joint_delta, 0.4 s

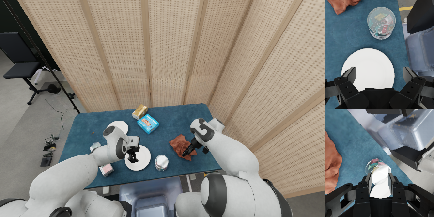R joints -3 -17 -12 -153 26 111 55, 313 -229 204, -23 54 -81, -70 48 52, 31. L joints -20 -27 3 -166 -31 141 53, 315 98 190, -1 -36 -93, -100 2 1, 85. Camera -57 -39 1108, 65 -4 -76, -2 -100 3

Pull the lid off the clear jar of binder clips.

R494590469495601498493501 L380624547514276591666500
